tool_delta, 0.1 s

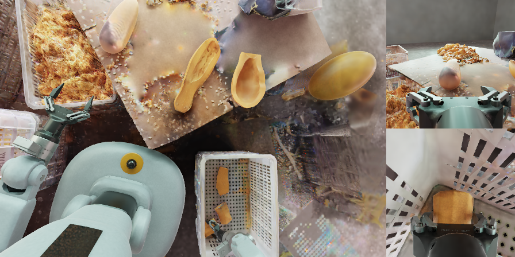R 249 1141 -524, -30 95 -12, -40 -1 92, 80. L -293 717 160, 38 25 89, 92 -1 -38, 102. Camera 1162, 14 99 4, 99 -14 0

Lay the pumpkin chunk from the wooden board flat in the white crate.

R502500500501500499511 L500500500
